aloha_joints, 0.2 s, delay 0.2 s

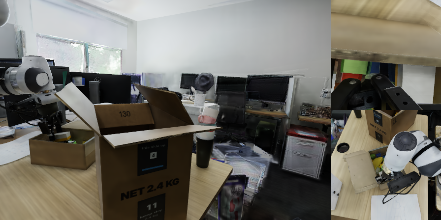R joints 15 11 12 -142 -17 163 95, 458 237 85, 17 3 -98, 77 62 15, 57. Camera 136 -593 382, 80 57 -20, 59 -81 5
[0.254, 0.190, 0.205, -2.483, -0.304, 2.846, 1.651, 0.64]

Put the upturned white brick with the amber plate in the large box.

[0.251, 0.182, 0.208, -2.487, -0.298, 2.844, 1.646, 0.19]
